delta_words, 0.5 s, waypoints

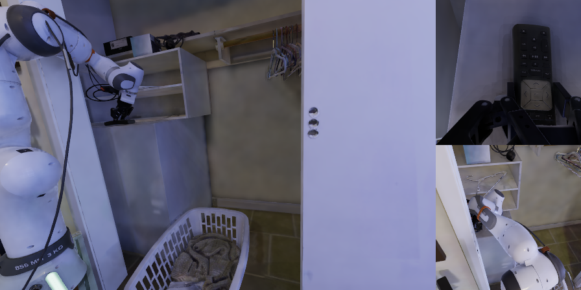R -582 17 1015, -60 75 28, 31 -11 94, 47. Camera 849, -2 21 98, 100 10 0

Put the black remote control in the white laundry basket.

R right 3 up 31 near 17 tipnear 1 close 40
